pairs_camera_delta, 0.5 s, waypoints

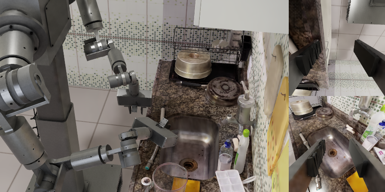R 115 139 1707, 60 -1 80, 72 43 -54, 37. L -41 78 2088, 3 55 84, -100 -6 8, 52. Base. Camera 1447, 0 -78 -63

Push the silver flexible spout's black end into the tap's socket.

R: position x=+0 y=+0 z=+0 rotation rx=-0.1 ry=+0.0 rz=+0.1 grip=-1 | L: position x=+0 y=+0 z=+0 grip=-1 | base forward=+24 left=-6 turn_left=+0.0
